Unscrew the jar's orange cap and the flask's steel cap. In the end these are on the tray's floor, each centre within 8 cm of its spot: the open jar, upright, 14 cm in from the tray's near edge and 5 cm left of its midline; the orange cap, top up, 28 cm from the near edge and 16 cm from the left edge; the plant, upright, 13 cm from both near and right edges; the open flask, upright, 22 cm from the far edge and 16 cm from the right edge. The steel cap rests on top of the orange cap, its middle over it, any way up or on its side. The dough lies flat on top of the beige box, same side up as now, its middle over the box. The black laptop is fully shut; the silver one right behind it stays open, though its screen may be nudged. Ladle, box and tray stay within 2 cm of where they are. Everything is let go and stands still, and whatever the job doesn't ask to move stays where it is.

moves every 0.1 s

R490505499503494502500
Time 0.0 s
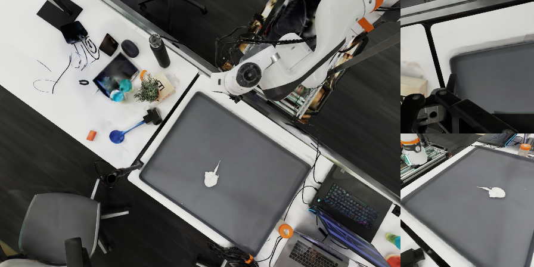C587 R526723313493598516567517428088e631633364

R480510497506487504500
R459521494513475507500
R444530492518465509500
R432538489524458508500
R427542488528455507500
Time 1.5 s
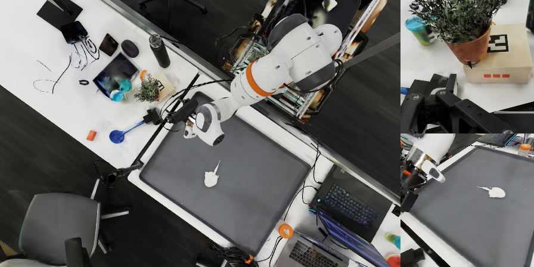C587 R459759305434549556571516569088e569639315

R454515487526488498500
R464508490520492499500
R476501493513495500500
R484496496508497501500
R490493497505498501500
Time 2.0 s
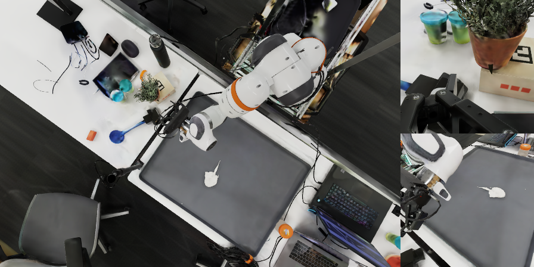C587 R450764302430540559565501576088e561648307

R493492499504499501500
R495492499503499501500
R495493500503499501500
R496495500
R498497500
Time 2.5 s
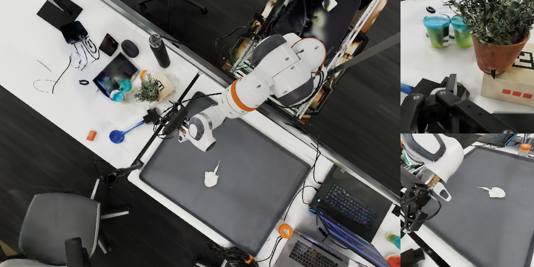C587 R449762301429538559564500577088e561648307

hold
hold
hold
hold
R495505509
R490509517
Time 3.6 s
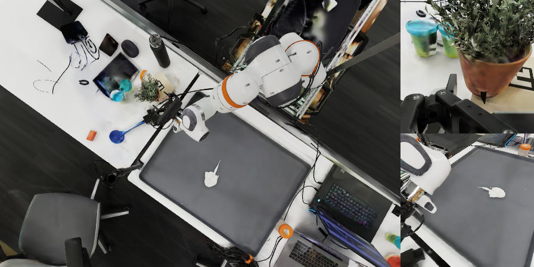C587 R440767316429535561564496577088e555652308

R479520515494500500500
R480518512494500501500
R480518511494500501500
R482517511494500500500
R484516509494500500500
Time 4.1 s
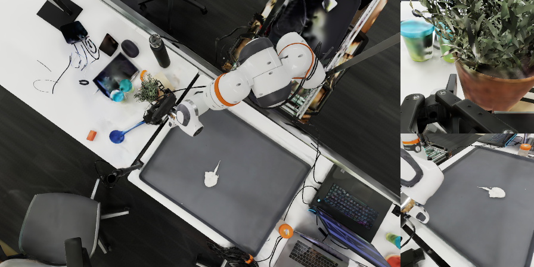C587 R433771321429534561564496577088e550657308

R489513505494500500500
R494510502495500500500
R497509499495500500500
R499507498495500500500
R499507498495500500500
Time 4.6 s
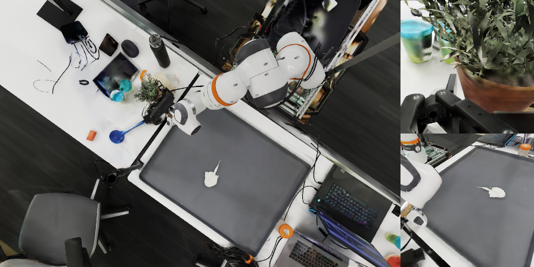C587 R431772322429535561564496577088e548659308

R500506499495500500500
R500506500495500500500
R500504501496500500500
R500502501
hold
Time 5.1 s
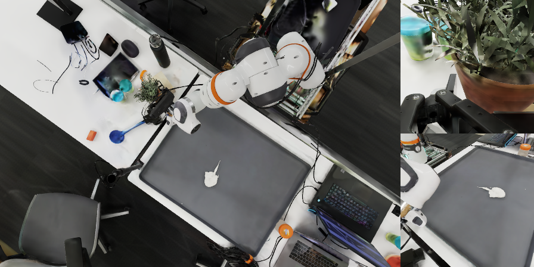C587 R431774323429537560564500577088e548659309

hold
R501499498
R501499498
R501499498
hold
hold
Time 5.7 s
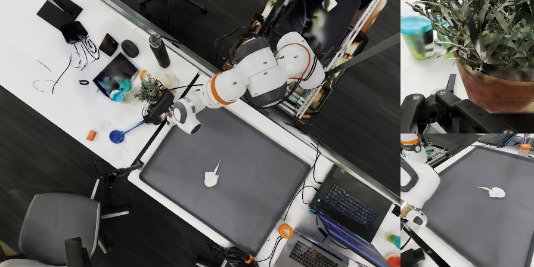C587 R431774322429538559564500577088e548659309

hold
hold
R501498501501500500472
R501498501501500500472
R501498501501500500475
R501499501501500500484
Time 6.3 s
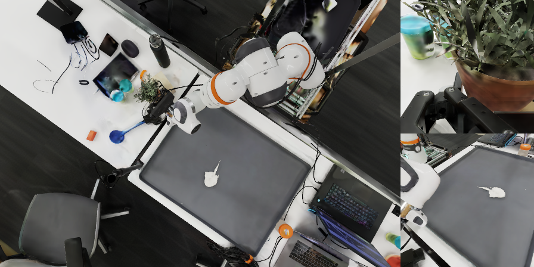C587 R431774322429538559564500577076e548658309

R501499501501500500484
R501499501501500500484
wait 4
R502486500
R504474500
R516468494
R528464489
R548473480
R563483474
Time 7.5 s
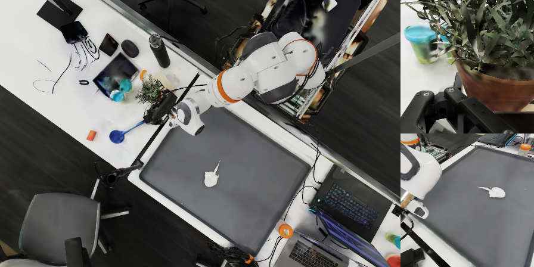C587 R437767318428537558563500578076e554652310

R579492469
R589496466
R593497466
R594496467499503501490
R592495468498503501490
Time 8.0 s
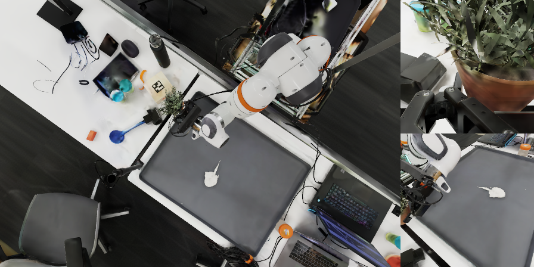C587 R467768303428537558562498578076e566645307

R590495470498503502490
R581498473498503502490
R574501476499503502490
R558516482499503501490
R545529487499503501490
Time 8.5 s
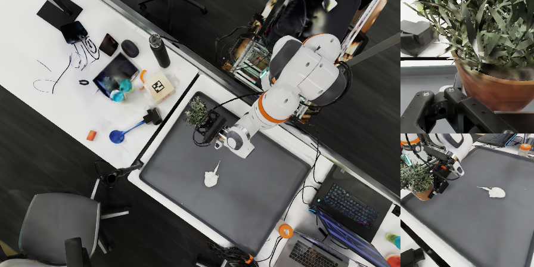C587 R496771292427538557562498579076e575642302

R527537495499503501490
R514541500499504501490
R505535502500504502490
R499528499500504502490
R496521496499503502490
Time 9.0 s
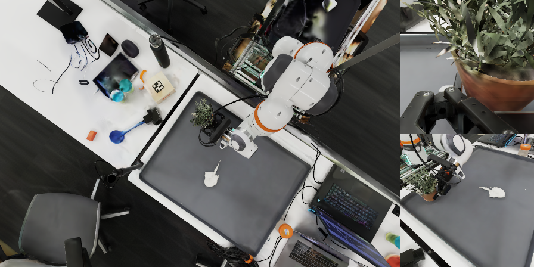C587 R502783292428538558563498578076e572647296

R495517495499502502490
R495511495499502502490
R495507496
R495505496
R495503496
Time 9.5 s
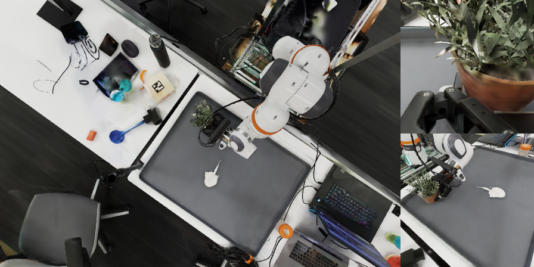C587 R502786292429538559563498578076e571650294

R495503496
R495503497
R496503498
R498502499
hold
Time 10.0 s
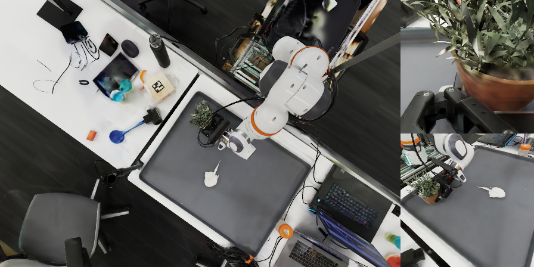C587 R501786291428537559564500577076e570651293

hold
hold
hold
hold
hold
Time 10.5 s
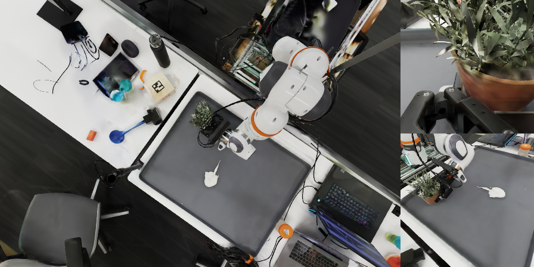C587 R501786291428537559564500577076e571651292

R501501501500500500514
R501501501500500500512
R501501501500500500512
R501501500500500500505
hold
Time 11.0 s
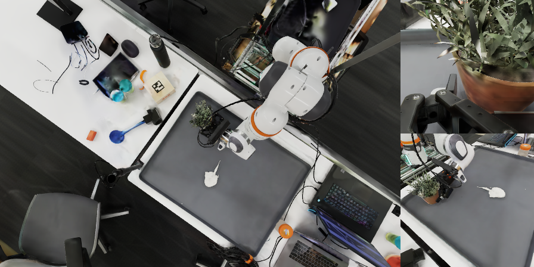C587 R501786291429537559564500577088e571651292

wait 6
R509495493
R518490485
R535480470
R549471458
R553465449498499499500
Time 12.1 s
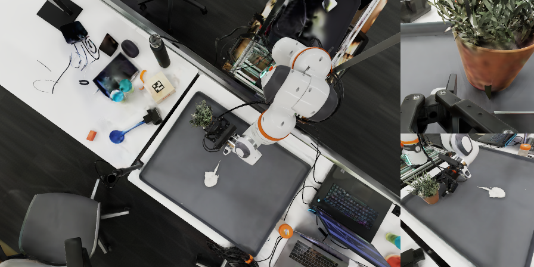C587 R511784283429537560565502576088e575650291

R552462445496499498500
R536466440486503495500
R521471436477507492500
R502477430467512489500
R490484425460515486500
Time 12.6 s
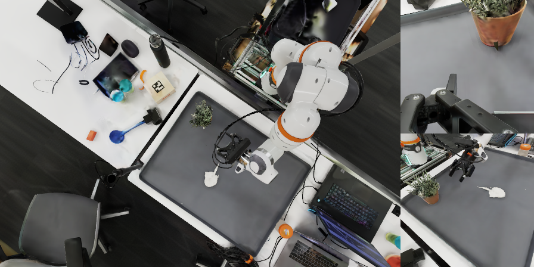C587 R525775258436555554572516568088e583644294

R484487421456520484500
R482489419455523482500
R482490417457525481500
R483491414458526480500
R484492417463526479500
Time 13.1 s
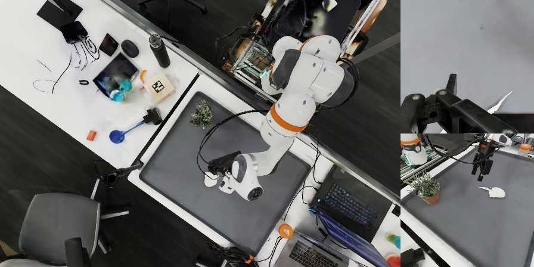C587 R521771229468590530594525525088e578642299

R484495419467526479500
R485498428473522480500
R485500436477519482500
R487501450483513486500
R488500461487508490500
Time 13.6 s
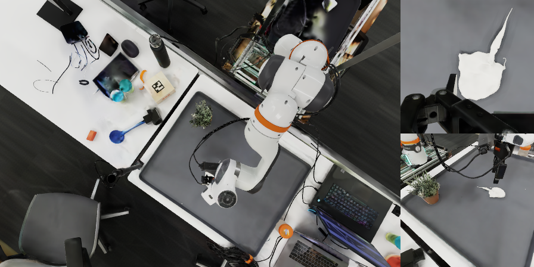C587 R519770207496600507599504490088e569648297

R490500474491503494500
R491499483494500497500
R492498490496498499500
R493497493496497500500
R493496495497497500500
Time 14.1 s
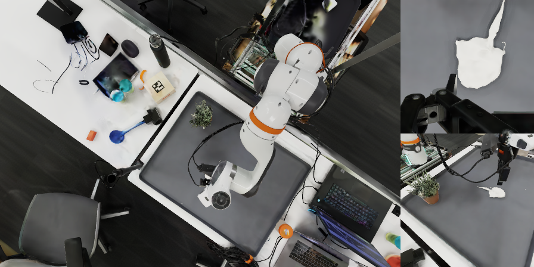C587 R518771203500600503599500486088e566651296

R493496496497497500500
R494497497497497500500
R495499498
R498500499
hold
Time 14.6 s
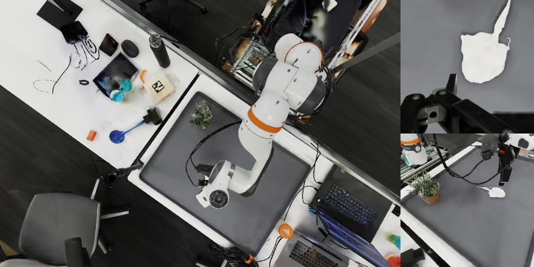C587 R516770202501600500599500488088e565651297

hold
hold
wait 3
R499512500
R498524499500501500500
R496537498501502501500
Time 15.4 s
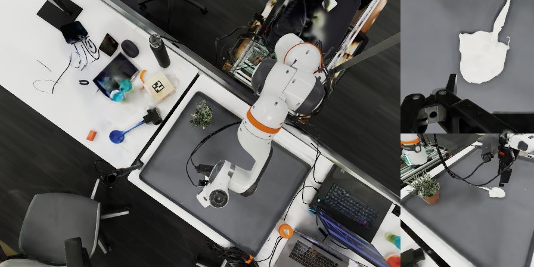C587 R516773201501600500599499489088e564652296

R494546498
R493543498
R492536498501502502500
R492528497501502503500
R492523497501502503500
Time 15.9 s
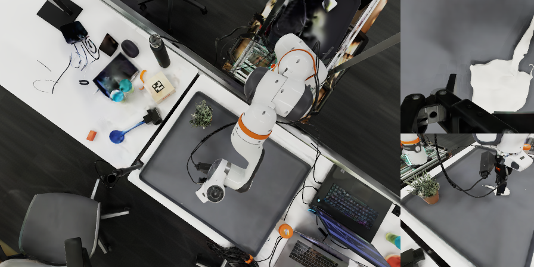C587 R516787201503600499599496488088e561659292

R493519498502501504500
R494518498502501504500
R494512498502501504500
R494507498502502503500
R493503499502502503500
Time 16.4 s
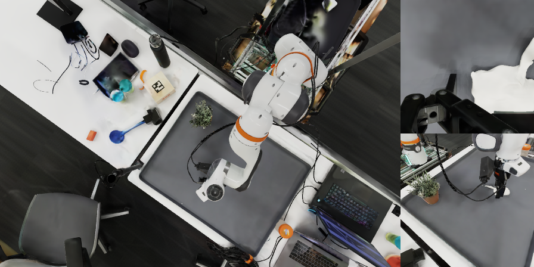C587 R517792201503600499599497489088e559662291

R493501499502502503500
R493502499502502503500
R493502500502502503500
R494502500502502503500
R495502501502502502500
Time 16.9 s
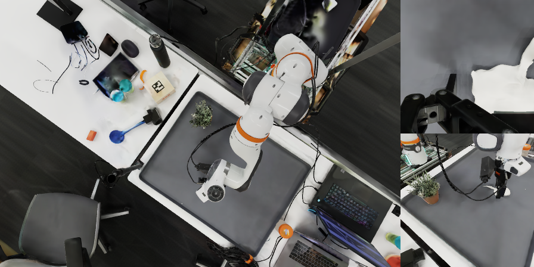C587 R516792200501600499599499488088e560662290

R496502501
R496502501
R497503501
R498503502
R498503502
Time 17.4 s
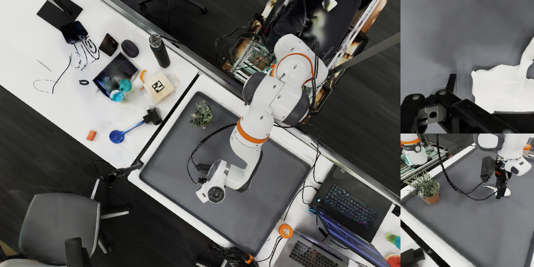C587 R515792200500600500599500487088e560662289

R498502502
R498502502
R498502502
R498502502
R498502502
R498502502
R501501494500499500500
R503500486500498500500
R506502481
R508504477500497500500
R509505481
R509505485
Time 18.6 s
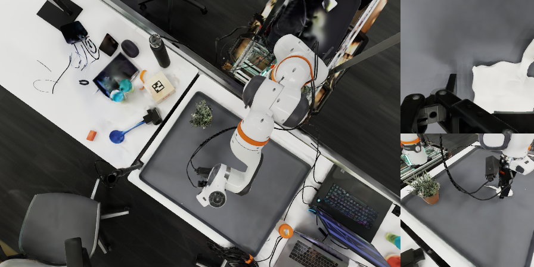C587 R515791196499600501599501489088e560664288

R509505489
R509505491
R509505492
R509505493
R509505493
R509505493
R509504493
R509504493
R509504493
R509504493
R509504493
R509504493
R507494494
R506483496
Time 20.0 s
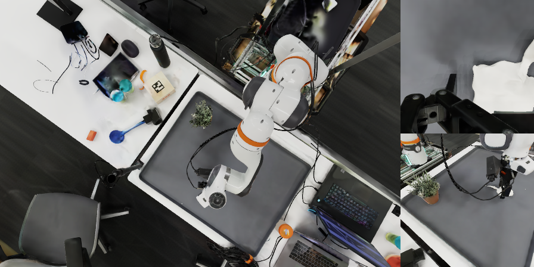C587 R515791195499600501599502489088e561665287

R506473492499501498500
R507465489499502498500
R511465488500503497500
R515469488500503497500
R517477493500502496500
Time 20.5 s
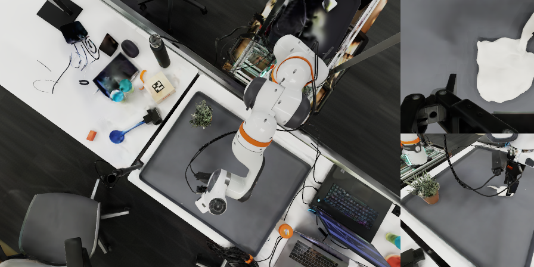C587 R513784190497600500599503486088e562664286

R516484498501501496500
R515489502501500496500
R513490504501500496500
R513491504500500496500
R513491504500500496500
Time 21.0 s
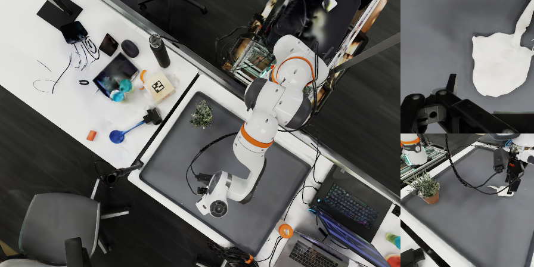C587 R514783189498600501599502485088e562664286

R512491503500499497500
R509492504
R506495504
R503498505
R502501505
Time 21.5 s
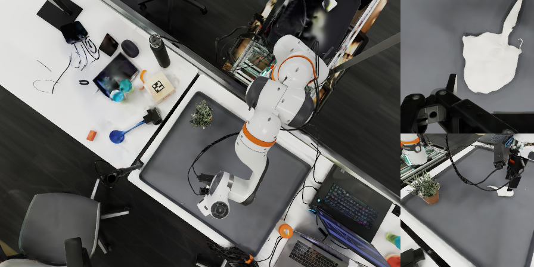C587 R517780189500600501599501485088e563662287

R500502504
R500501502
hold
R499500497
R499500497
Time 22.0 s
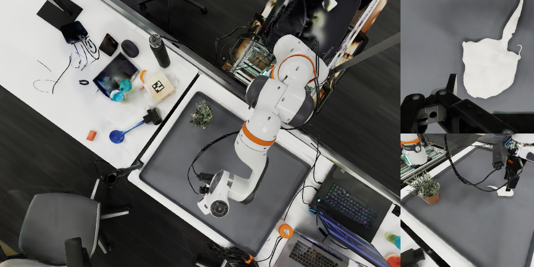C587 R517780191500600501599500486088e563662287

R499500497
R499501497
R499501497
R499501498
R499501498
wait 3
R499509498
R499517496500501499500
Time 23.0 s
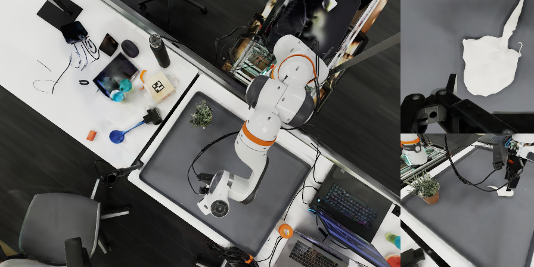C587 R517780190500600500599500486088e563662287

R499523496
R498526496
R497526496
R495525496
R494522496
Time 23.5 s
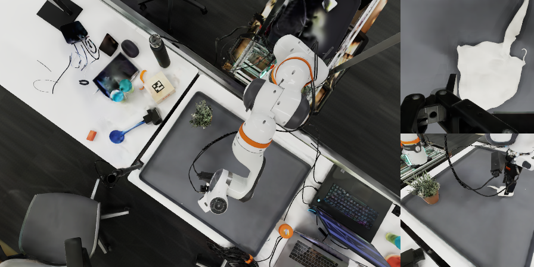C587 R518788191502600500599498486088e561665286

R494520495
R493514495
R493509494
R493505494
R492503494
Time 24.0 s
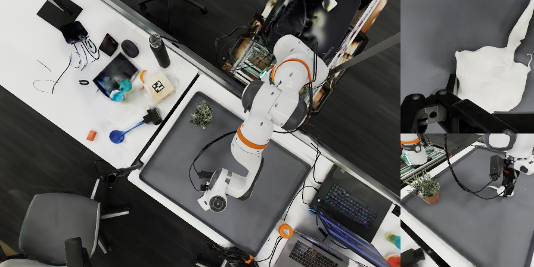C587 R519792191502600500599498486088e560668285

R492503494
R493503494
R494503495
R496503497
R498502499
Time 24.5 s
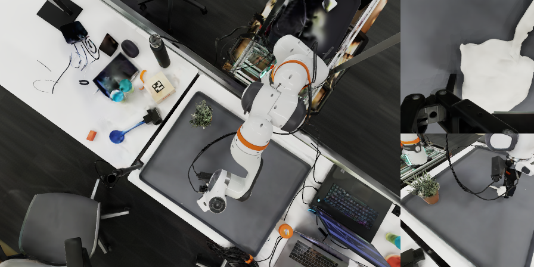C587 R517793189501600499599499486088e560669284

hold
R499499502
R500498503
R501498503
R501499503
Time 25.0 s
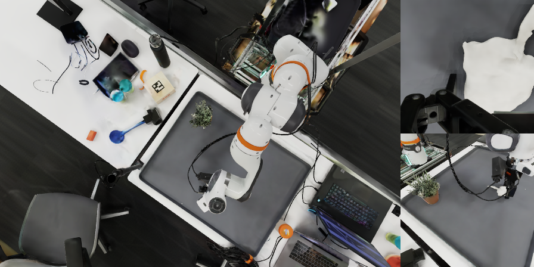C587 R516793189501600500599499486088e560670284

R501499503
R501499502
R501498501
R501498501
R501498501
